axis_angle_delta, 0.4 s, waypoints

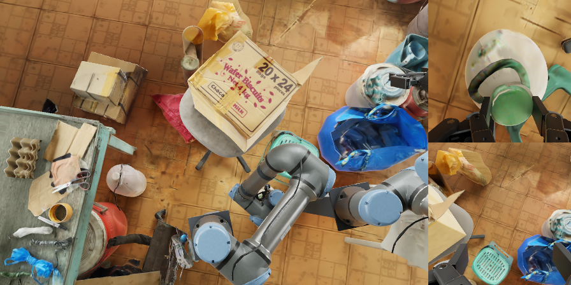R 371 -346 1246, 49 0 -87, -1 -100 0, 87. L 79 -38 314, 0 0 -100, 100 -1 0, 46. Camera 148 244 2105, 16 -3 -99, -20 -98 0

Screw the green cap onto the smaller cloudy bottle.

right gripper: 8.7
left position: 0.1 -0.1 0.2; rotation: 0.25 -0.97 -0.02 0.5; gripper: 8.7
